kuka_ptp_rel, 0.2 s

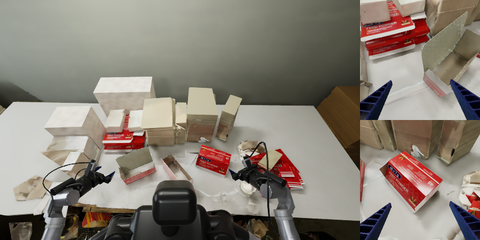R joints 39 -66 -57 -124 -107 57 -115, 337 -411 217, 74 32 -60, 40 -92 0, 103. L joints 46 66 58 -122 110 50 116, 342 417 214, 75 -31 -58, -36 -93 4, 103. Camera -59 -42 1184, 63 -1 -77, -3 -100 0

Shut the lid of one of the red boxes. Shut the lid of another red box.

R: PTP_REL {A1 0.04, A2 -0.15, A3 -0.10, A4 -0.99, A5 0.23, A6 -0.14, A7 0.80}
L: PTP_REL {A1 0.66, A2 1.13, A3 0.61, A4 -0.55, A5 -1.11, A6 -0.30, A7 -3.08}
L: GRIP(98.7)
